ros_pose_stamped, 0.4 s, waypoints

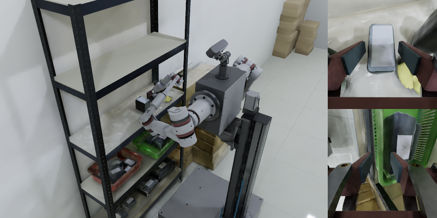R 407 -190 -295, 46 1 -89, 89 2 46, 34. L 564 -120 59, 63 -16 -76, -25 -97 0, 59. Camera -543 1270 1145, 48 -67 -56, -81 -59 0
right_pose: {position: {x: 0.4071, y: -0.1901, z: -0.2951}, orientation: {x: 0.678, y: 0.695, z: 0.169, w: 0.169}}
right_gripper: {position: 0.0341}
left_pose: {position: {x: 0.5638, y: -0.1204, z: 0.0587}, orientation: {x: 0.931, y: -0.121, z: 0.342, w: 0.043}}
left_gripper: {position: 0.0586}

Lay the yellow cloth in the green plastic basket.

right_pose: {position: {x: 0.3804, y: -0.1965, z: -0.2371}, orientation: {x: 0.771, y: 0.615, z: 0.138, w: 0.091}}
right_gripper: {position: 0.0532}
left_pose: {position: {x: 0.5125, y: -0.1024, z: 0.0856}, orientation: {x: 0.935, y: -0.108, z: 0.336, w: 0.036}}
left_gripper: {position: 0.0606}
